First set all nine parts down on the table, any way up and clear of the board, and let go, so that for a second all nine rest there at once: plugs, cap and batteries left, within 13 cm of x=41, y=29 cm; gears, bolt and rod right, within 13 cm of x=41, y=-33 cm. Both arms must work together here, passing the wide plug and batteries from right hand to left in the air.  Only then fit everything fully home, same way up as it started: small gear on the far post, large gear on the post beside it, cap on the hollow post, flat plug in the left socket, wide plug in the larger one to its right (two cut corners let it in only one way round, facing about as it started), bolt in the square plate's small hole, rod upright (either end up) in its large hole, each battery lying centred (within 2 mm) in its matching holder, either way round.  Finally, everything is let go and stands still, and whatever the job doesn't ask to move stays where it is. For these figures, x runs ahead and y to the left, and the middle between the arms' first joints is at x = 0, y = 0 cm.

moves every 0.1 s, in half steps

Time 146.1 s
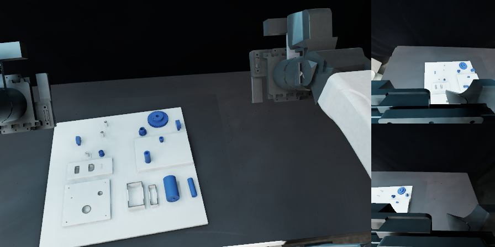C550 R545618377492567574599500511073 L422619355492568573599497514073

R487508506500498500473 L506514506496502500460
R472516512497494499473 L513526513490504499460
R446534526494490499484 L527558528480508498467
R418556539490484499506 L540590541468514498489
R393580555485480498500 L550626554457516498509
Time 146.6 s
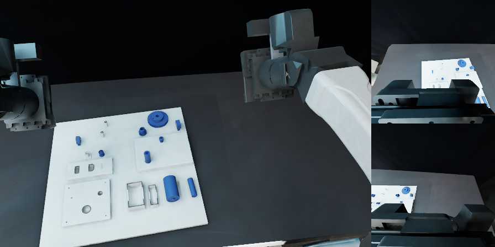C550 R536622380486568572598501519047 L427626360496574568600497509029

R380592565483480496500 L554642556451518500500
R372590570486478497500 L555644558452518502500
R368586572489478497500 L555640555451518504500
R369582574491478496500 L551630548454516505500
R366584573491478496500 L545622538455516507500
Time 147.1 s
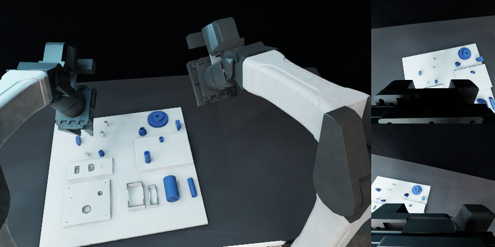C550 R509638393475575561593501537046 L438651374504590544600497497028

R366588569490476495500 L531600516461512505500
R366594561489476493500 L521580499466510507500
R380592553489476493500 L508554483474508507500
R392590543488476491500 L504536476480506505500
R423578524488480491500 L500530474482504504500
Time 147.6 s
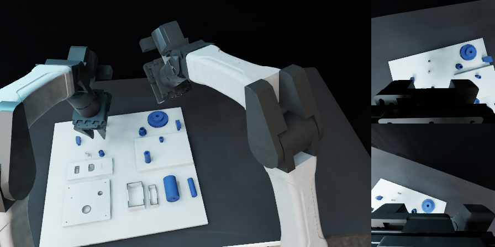C550 R483650408468576557587500549046 L442659378504593535600498494028

R447568509485484491500 L499530475483504506500
R478560488484488489500 L500530477484504505500
R495554480482492490500 L500530477484504505500
R504556472481492488500 L499528479486504504500
R504556472482494490500 L499520484489502502500
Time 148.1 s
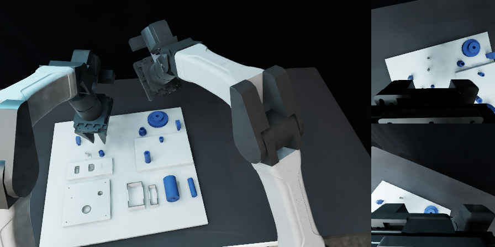C550 R478652411466576556585500552046 L442662376504595530600499493028

R503554475484494489500 L499510491494502501500
R503556475484494489500
R503552475485494491500
R502536480489496493500
R500514488493498497500
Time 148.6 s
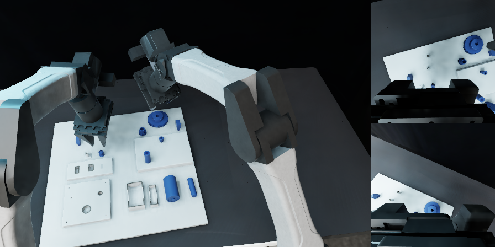C550 R478659407468581549584500554046 L442663375503596528600499492028

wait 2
R499496506
R499496506
R499496506
R499496506
R499498503
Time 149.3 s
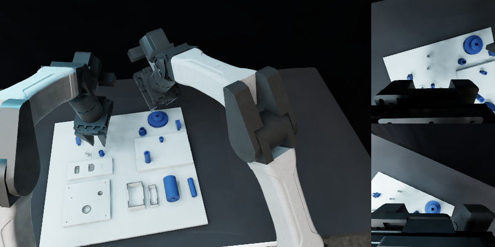C550 R478659407468582548584500555046 L442663375503596528600499492028

R499498503
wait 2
R498516504 L500512500
R496530505 L499522498496498500500
R494542506499500498500 L499530498
R494548506 L499534498494500501500
R496546505 L500526500
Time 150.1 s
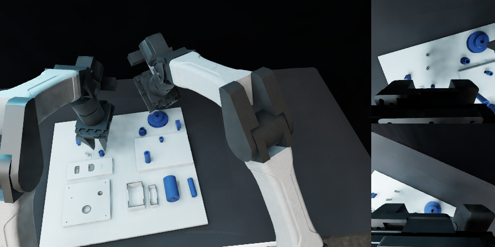C550 R478663407469582547584500555046 L442666375503597525600499492028

R496538505 L499518503
R495528503 L499514503500498500500
R497528502 L498516501
R497532502 L498520501
R498536501 L498520501498498501500
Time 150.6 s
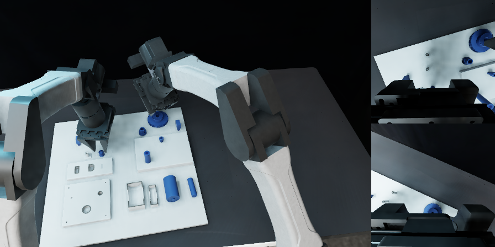C550 R477666409468582548584500555046 L442668375503597523600499492028

R497538499 L497522499
R501534497 L499520498
R501526497 L498512501
R501520497 L498508501
R501518497 L499510498
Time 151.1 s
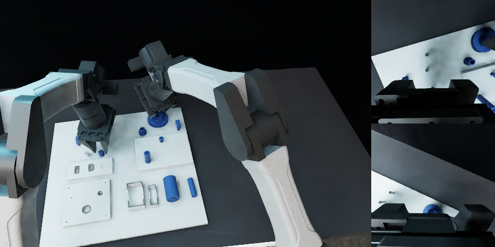C550 R477668409469582548584500555046 L442670375503597522600499492028

R501518497 L499508498
R501518497 L499510498
R502514496 L498510497
R499508498 L499510494
L499508491
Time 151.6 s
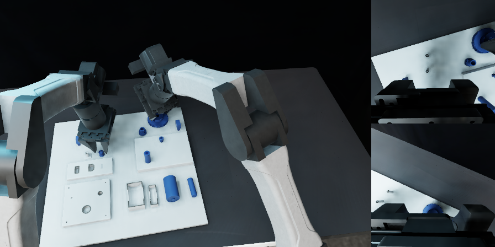C550 R477670408469582548584500555046 L442671375502597523600500492028

L499504494
hold
hold
hold
hold
R502502499499500498460 L500498500499500498472
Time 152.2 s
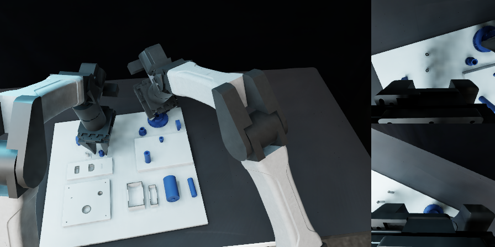C550 R476670408468582548584500555039 L442672375502597523600500492021

R502502499499500498460 L500498500499500498472
R502500499499500498469 L500498500499500498486
R503500501499500498472 L500498500499500498490
R502500499499500498472 L500498500499500498490
R502500499499500498472 L500498500499500498490
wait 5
